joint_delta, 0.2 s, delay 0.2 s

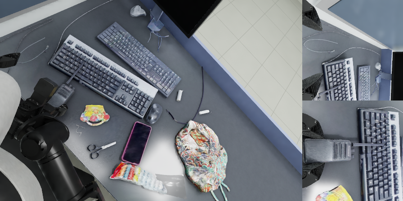R joints -6 -11 55 -115 -61 32 -83, 335 38 13, 61 -3 -79, -7 -100 -1, 51. L joints 23 23 19 -157 62 73 32, 380 229 173, 81 -12 -58, -14 -99 0, 92. Camera 113 -159 848, 46 -15 -88, 39 -85 35

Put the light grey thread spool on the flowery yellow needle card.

R486511482467460538453512
